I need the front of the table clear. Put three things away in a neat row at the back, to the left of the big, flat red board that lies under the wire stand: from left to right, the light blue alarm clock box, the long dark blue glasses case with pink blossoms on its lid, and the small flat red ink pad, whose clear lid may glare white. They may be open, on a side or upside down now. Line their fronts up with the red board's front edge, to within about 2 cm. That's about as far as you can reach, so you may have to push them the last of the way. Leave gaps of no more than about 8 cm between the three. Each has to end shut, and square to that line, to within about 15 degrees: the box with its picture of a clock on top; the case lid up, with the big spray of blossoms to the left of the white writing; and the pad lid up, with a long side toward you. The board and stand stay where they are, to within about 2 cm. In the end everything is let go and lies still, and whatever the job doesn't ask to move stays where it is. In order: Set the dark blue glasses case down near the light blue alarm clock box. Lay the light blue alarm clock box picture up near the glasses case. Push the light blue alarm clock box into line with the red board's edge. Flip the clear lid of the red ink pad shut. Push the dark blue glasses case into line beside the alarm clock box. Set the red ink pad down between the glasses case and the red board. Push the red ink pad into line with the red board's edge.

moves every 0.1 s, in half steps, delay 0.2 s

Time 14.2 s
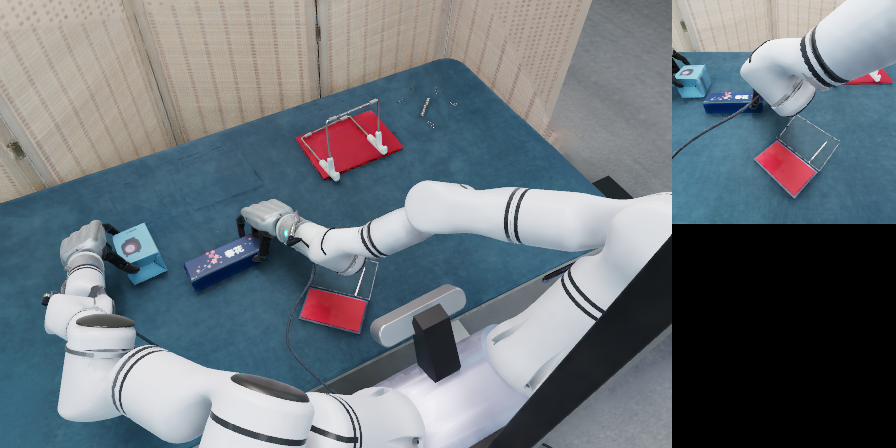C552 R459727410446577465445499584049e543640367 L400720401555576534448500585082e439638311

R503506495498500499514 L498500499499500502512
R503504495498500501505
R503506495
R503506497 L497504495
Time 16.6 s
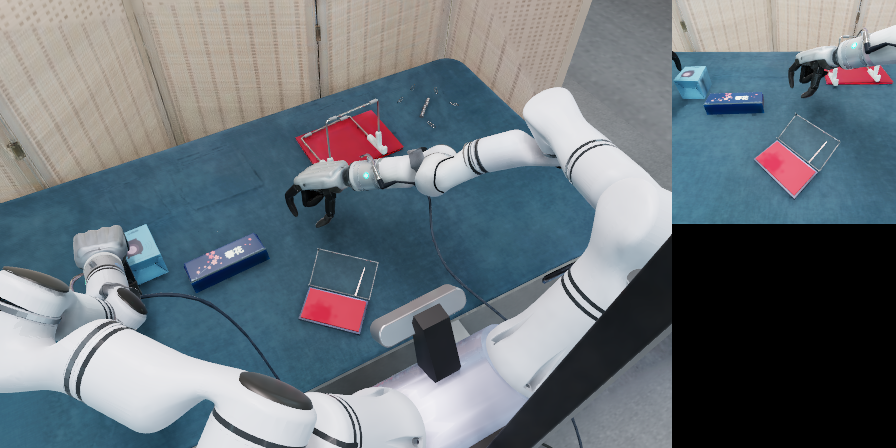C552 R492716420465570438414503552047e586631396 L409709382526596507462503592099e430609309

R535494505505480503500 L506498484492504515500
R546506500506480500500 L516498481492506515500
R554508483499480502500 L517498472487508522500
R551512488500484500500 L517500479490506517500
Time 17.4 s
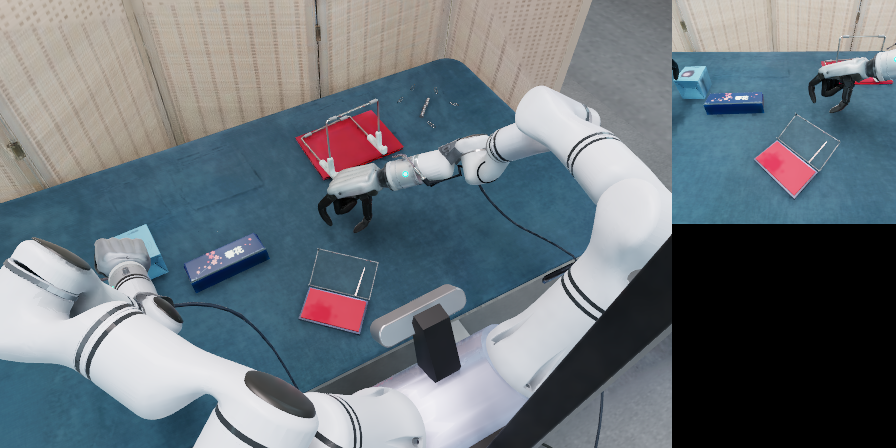C552 R511721417481572433404501528047e587629397 L414712375504600493469508595099e433610315

R503516474 L499552502
R500514475 L497538511
R496516476 L488530526
R497512480 L495520518
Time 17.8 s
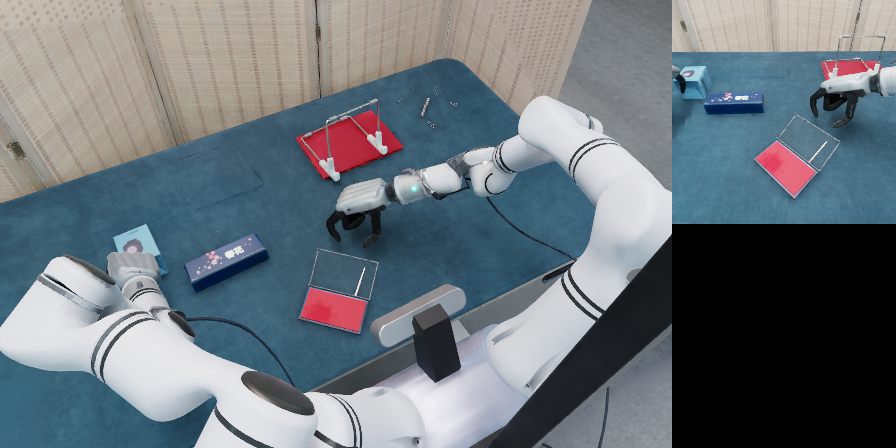C552 R513725412482572433403500526047e588633396 L413722376503600492469508595099e435619317

R497504490 L496508518
L490500523
L489498528
L494500524
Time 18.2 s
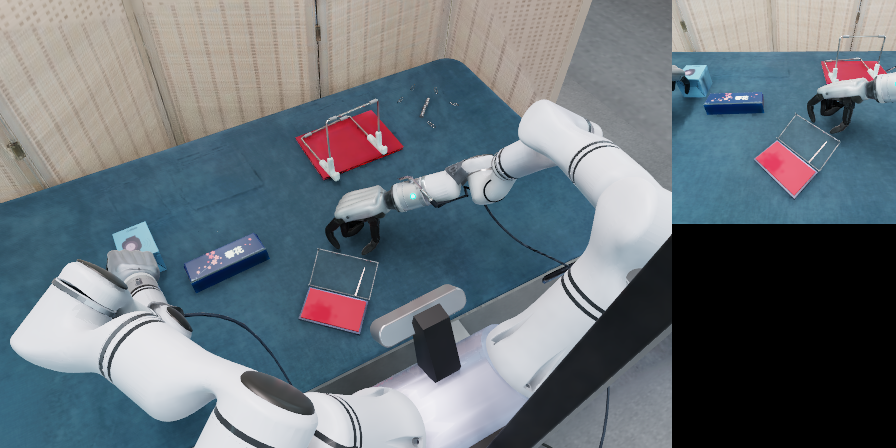C552 R512727410482571432403501526047e589634396 L410724380502600492469509595099e437622318

L497500519
L496500518
L496498516
L498498515
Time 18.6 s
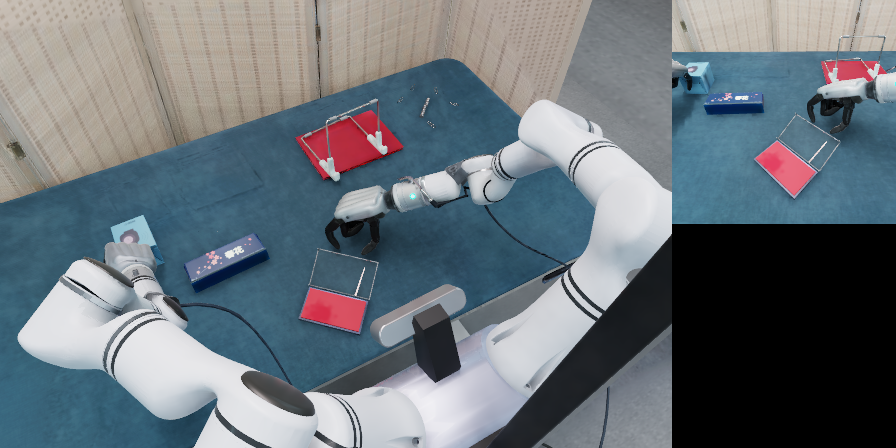C552 R512727409482571432403501526047e589634396 L409725384503600492469509595099e438622320

L498498515
L499498513
L500500508
L502500506
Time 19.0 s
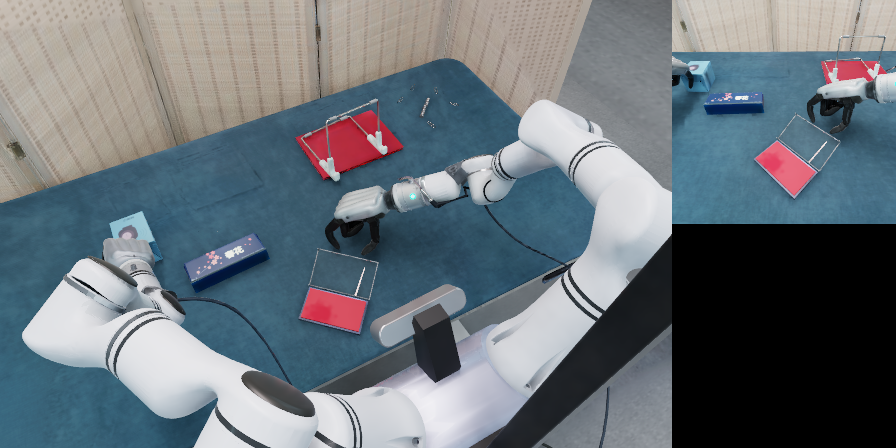C552 R512727409482571432403501526047e589634396 L407724386502600492469509595099e438623320

L503500503
L503498503
L503498503
hold
hold
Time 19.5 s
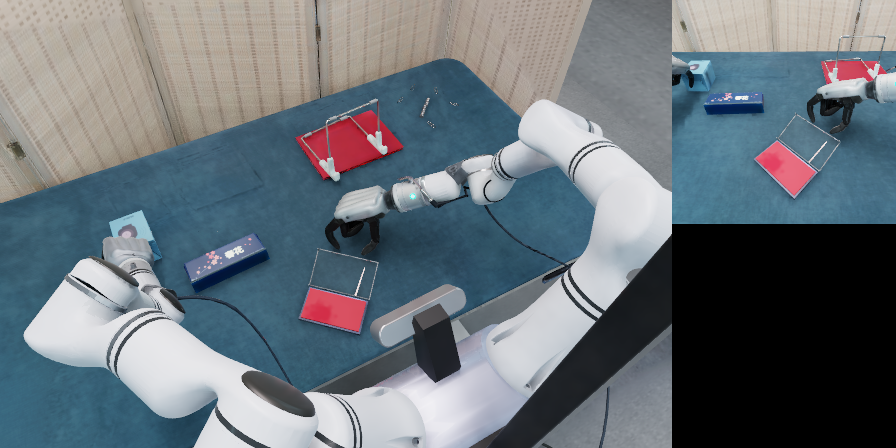C552 R512727409482571432403501526047e589634396 L408724386503600492469508595099e439623320

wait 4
R499500490 L494500510
R496498478 L491500519
R494498471 L486500526
R494498471 L487502530
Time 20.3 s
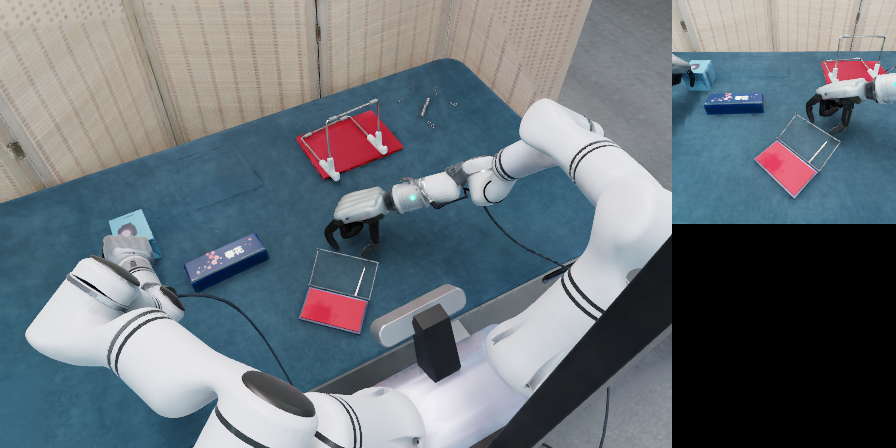C552 R511726407483571432403500525047e590633396 L407724388503600492469508595099e439624321

R494494471 L489500528
R495490472 L492502525
R495484472 L509490494
R497480474 L526478466
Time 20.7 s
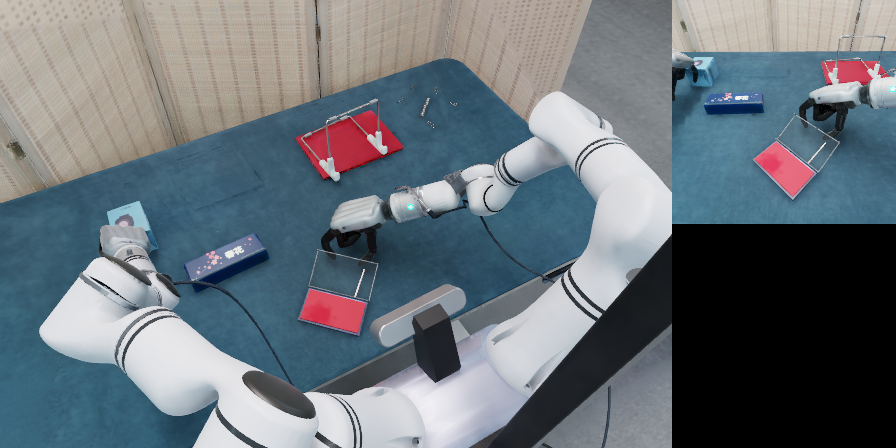C552 R510725401482571432403500525047e593631396 L404724394502600492469508595099e440624322

R496480478 L536474455
R497482482 L538474457
R498486486 L536482463
R500488484 L539484467
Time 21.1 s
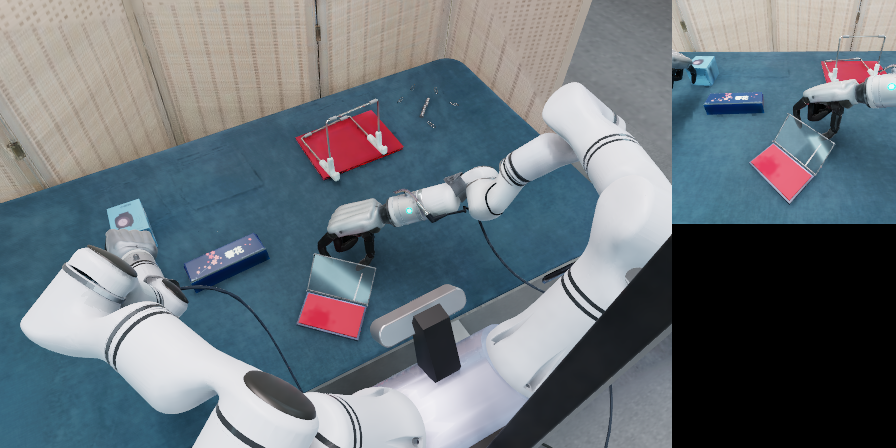C552 R508720396482571432403500525047e597629397 L413720386504600492469509595099e438619321

R499490482 L549488466
R497490480 L557492466
R496492478 L555490466
R498494476 L560492467
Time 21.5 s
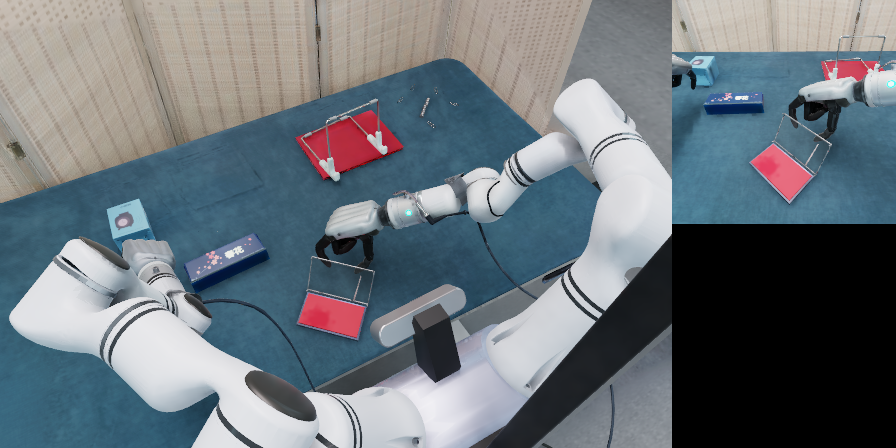C552 R507718392482571432403500525047e600629396 L423718379503600492469509595099e438616322

R498498476 L558494470
R497500472 L563500479
R494502471 L567508486
R494502471 L566512490
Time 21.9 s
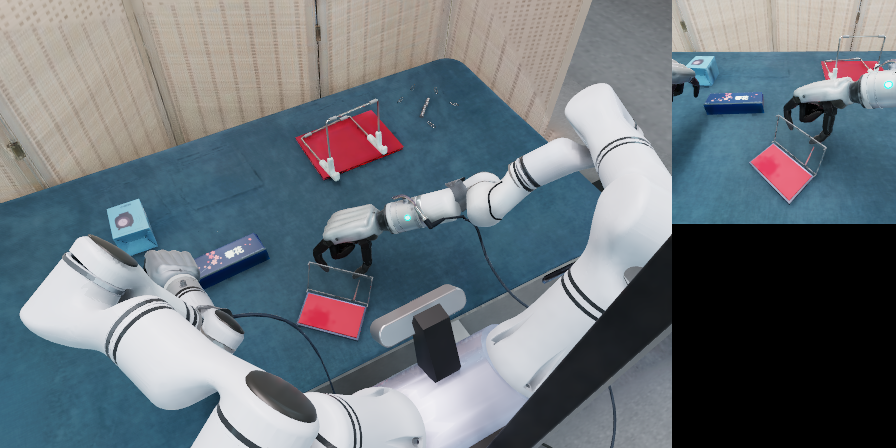C552 R506716388483572433403500525047e603632395 L435717373503600492469508595099e441619324

R497504474 L564516497
R497504474e497508497 L566520505
R496506478e492504500 L564522506
R494502487 L552528515
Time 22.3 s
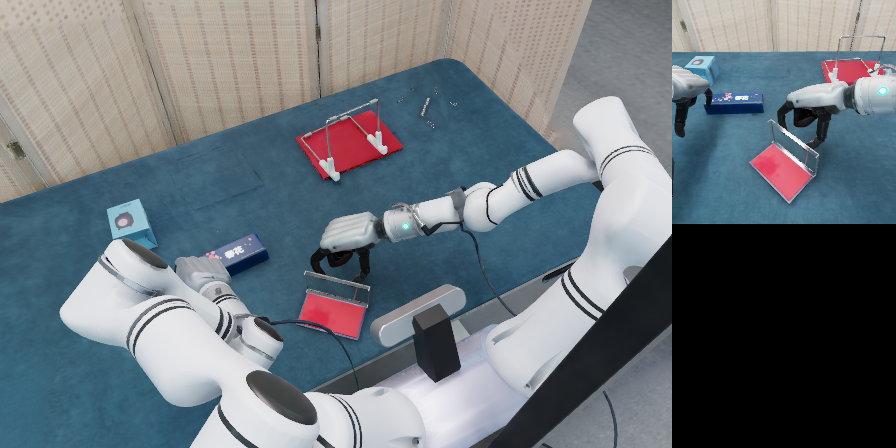C552 R506717383482572433403500526047e605635393 L449720372503600492469509595099e447626328

R496500493 L544536523
R499500496 L523532531
L504524536
L483510544
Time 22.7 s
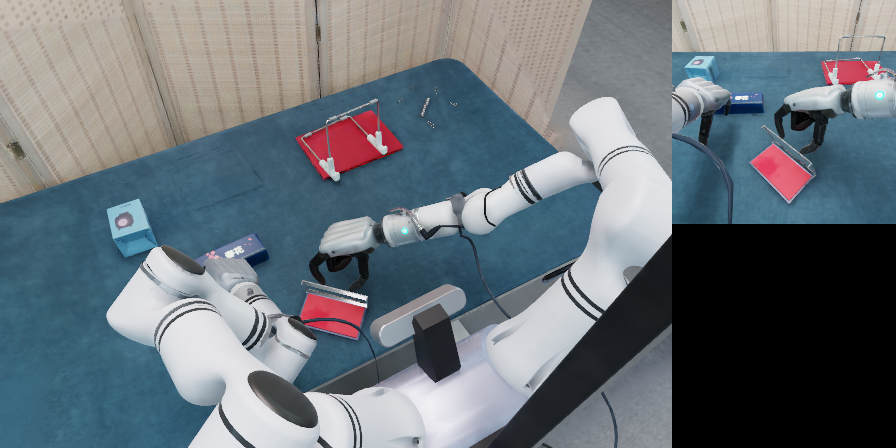C552 R505717382482571432403501526047e605635393 L457726376503600492469509595099e454632330

L480504547
L476500548
L475500544
L485500527
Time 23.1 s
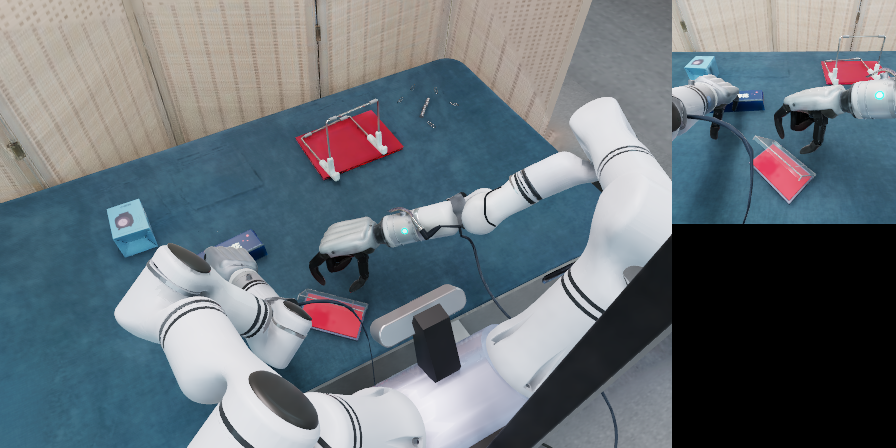C552 R505717382482571432403500526047e605635393 L453727386503600492469508595099e455632331

L487500522
L486500525
L486500526
L489500522
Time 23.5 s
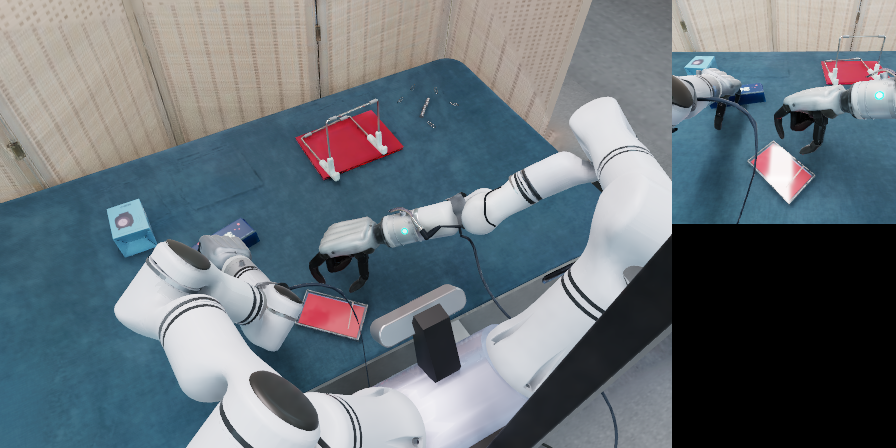C552 R505717382482571432403501526047e605635393 L450728391503600492469509595099e455631332

L492500515
L493500512
L493500512
L492500515
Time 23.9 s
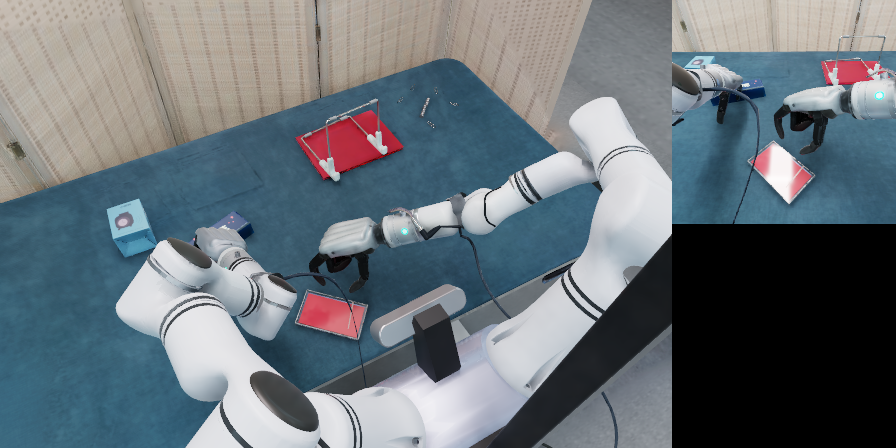C552 R505717382482571432403501526047e605635393 L448728395503600492469509595099e455631332

L493500512
L496500507
L499500504
hold
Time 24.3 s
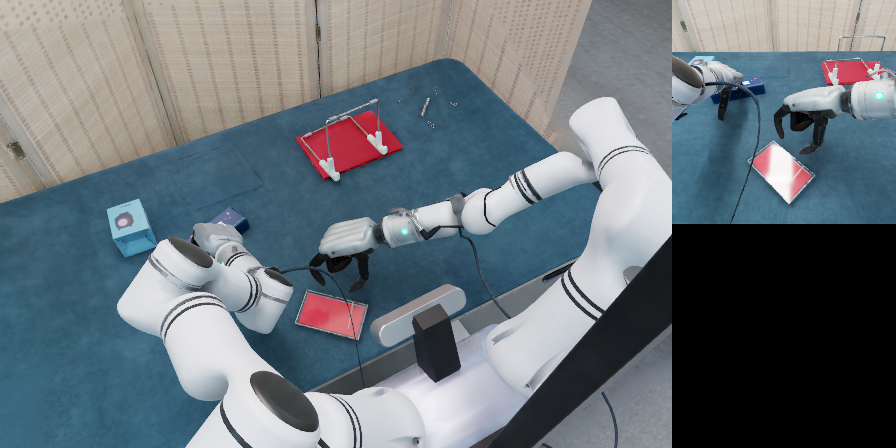C552 R505717382482571432403501526047e605635393 L447727397503600492469508595099e456631332

hold
hold
R515492523506506498540 L499502488
R529484546511510495540 L501500475
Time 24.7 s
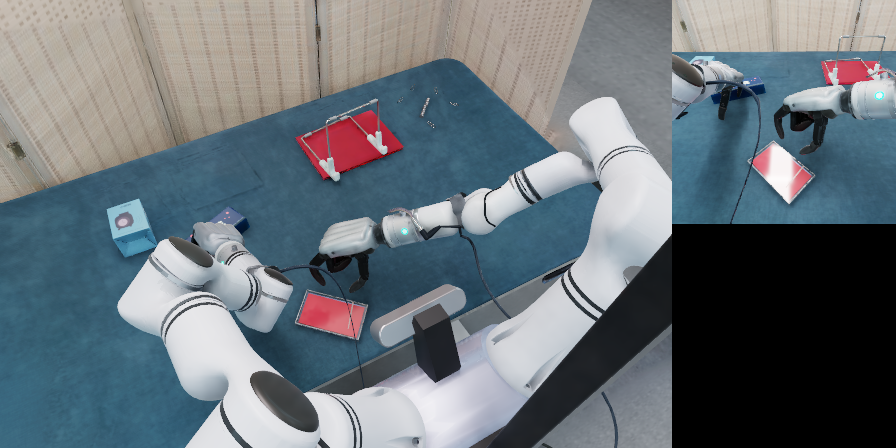C552 R505717382482571432403501526047e605634394 L447727397503600492469508595099e455631332

R536478563513516494537 L492502471
R538480564515516494523 L484500478
R537482560514516492512 L480500479
R541484561514516492505 L483500490
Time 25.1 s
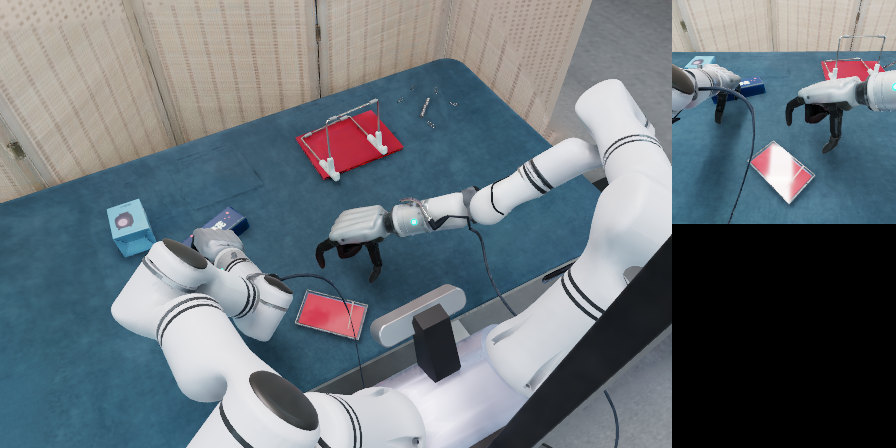C552 R512714391480577440406502534096e606626396 L446727393503600492469508595099e454631331

R543486561515516494500 L482500501
R547490560517516493500 L481500505
R549492557517516493500 L480500512
R549492557514516492500 L482500519
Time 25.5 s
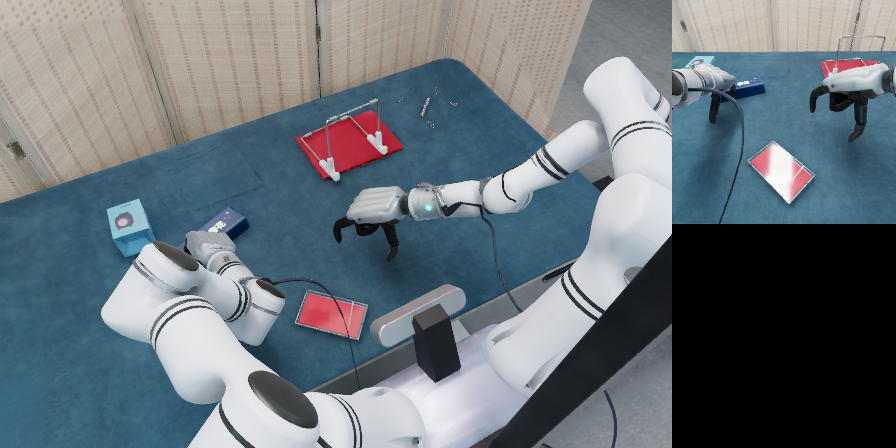C552 R521712403479584451410503544097e607619397 L443727393503600492469508595099e452630330

R551494559514516492500 L485500523
R549492557517516493500 L488500524
R545494552515516494500 L489502522
R539496543511514495500 L491500519
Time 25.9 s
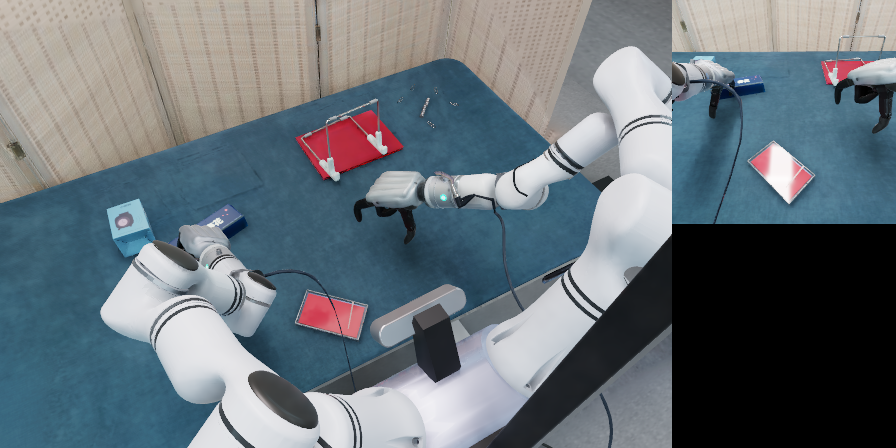C552 R530711414479590463416503554098e609615397 L440727397503600492469508595099e452630331

R532496535509510495500 L493500514
R520496521505506497500 L498500509
R515496519506506498500 L498502509
R515496519506504498500 L496502509
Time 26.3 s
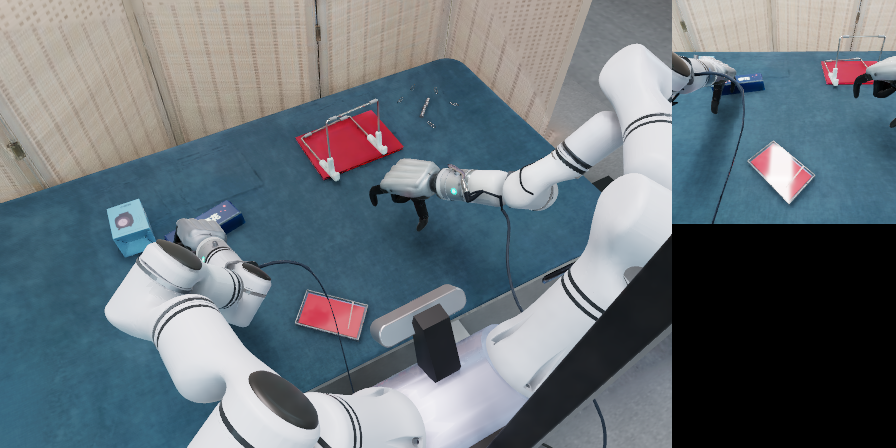C552 R537711420480593470420502560098e610613396 L438727400503600492469508595099e453630331

R517498516503504497500 L494500510
R517500516503504497500 L496500507
R512498515506504498500 L498500507
R512498515506504498500 L497500505
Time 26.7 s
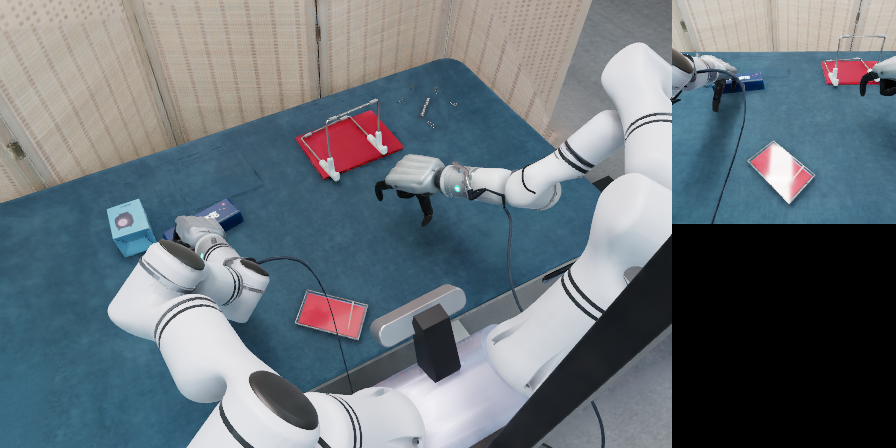C552 R539710423480594472421502562098e611613396 L437727402503600492469508595099e454631331

R512500513504504499500 L498500507
R511500511501504498500 L498500507
R509498510 L499500504
R504498507
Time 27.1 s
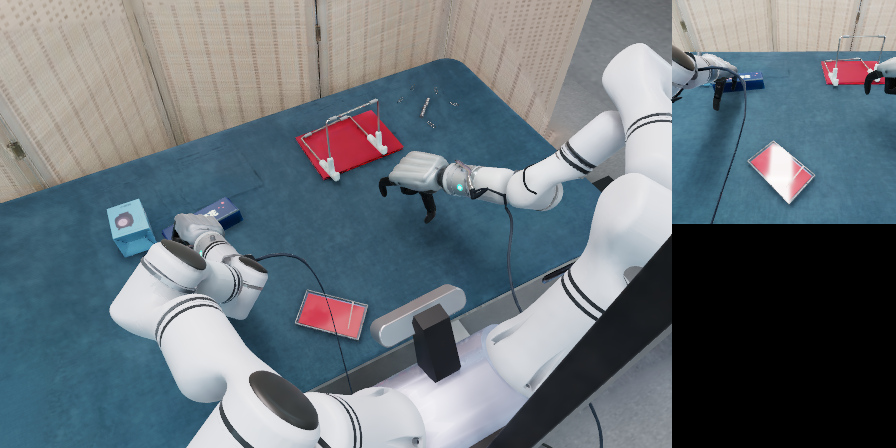C552 R541710425481595475423501563098e611613396 L437727403503600492469508595099e454631331

R501498504
R501498504
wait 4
L491500498
L483500498
L479500508
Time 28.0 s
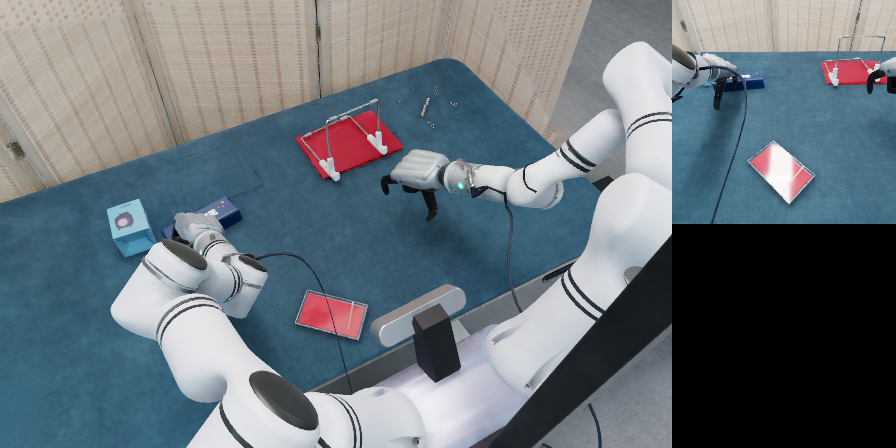C552 R541710426481595476423501564098e611612396 L437727403503600492469509595099e454631331

L481500515
L488502516
L496502509
L496500509
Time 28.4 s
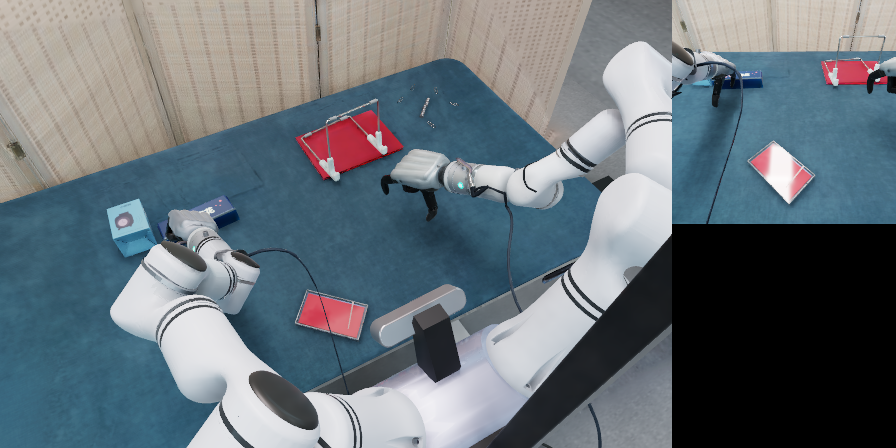C552 R541710426481595476423501564098e611612396 L433727406503600492469508595099e454631331

L495500512
L495500512
L497502511
L495502512
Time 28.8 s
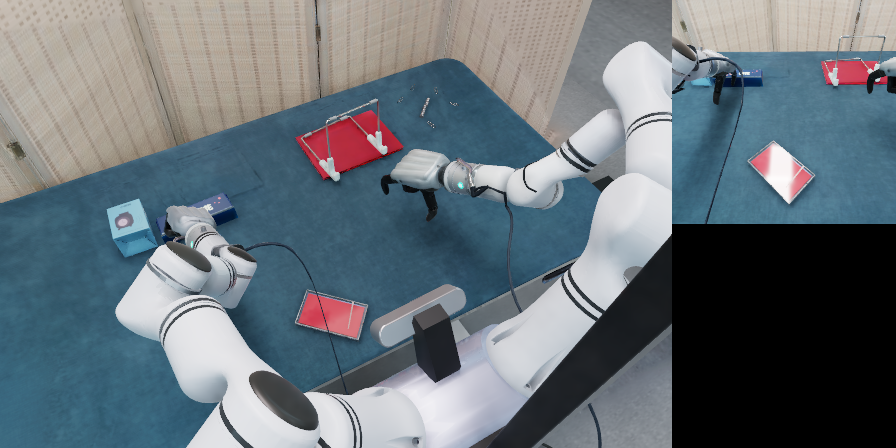C552 R541710426481595476423501564098e611612396 L432727408503600492469508595099e455632332

L497500505
hold
hold
hold
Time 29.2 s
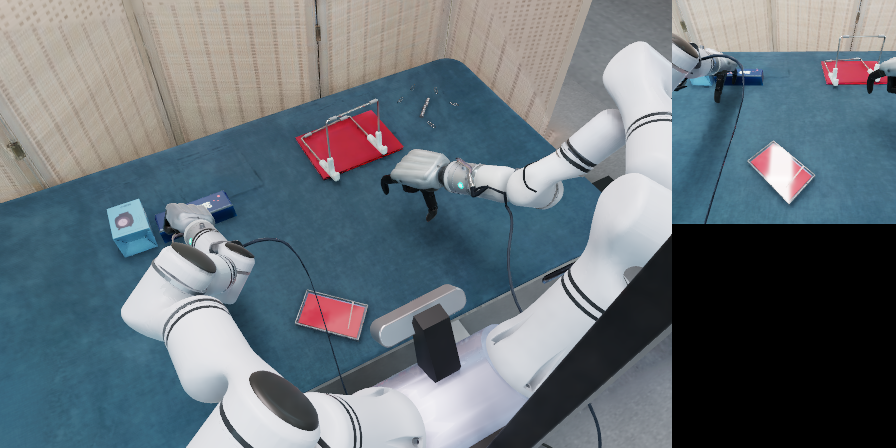C552 R541710426481595476423501564098e611612396 L431728409503600492469509595099e456633332

hold
L512488484500502500500
L525476468499502498500
L536472463502506491500
L544474465505510486500
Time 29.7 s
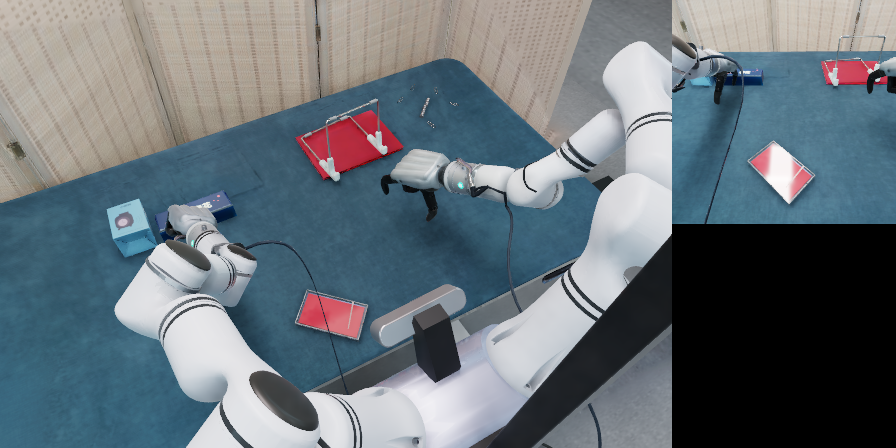C552 R541710426481595476423501564098e611612396 L435726405504600491470510595099e453630331

L533484470501510489500
L536490474503512487500
L551494474503514481500
L550500472502514483500
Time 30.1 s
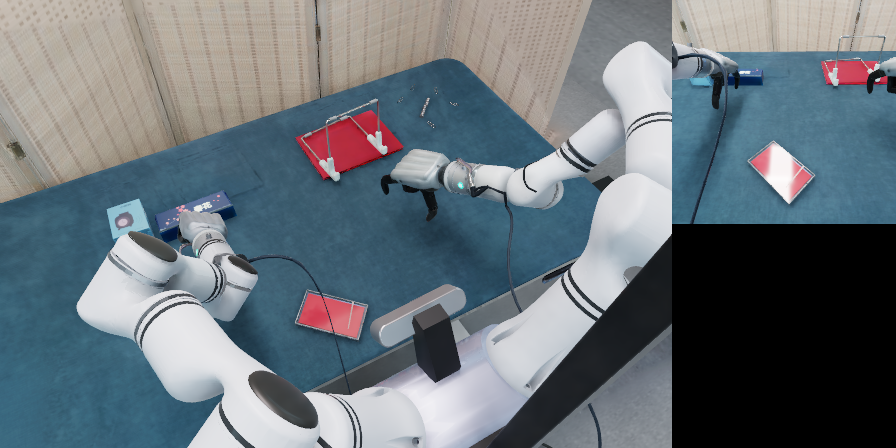C552 R541710426481595476423501564098e611612396 L444722400514599493478510597099e446623328

L551498474504516482500
L558498468502516479500
L552498469503514481500
L553498473503516481500
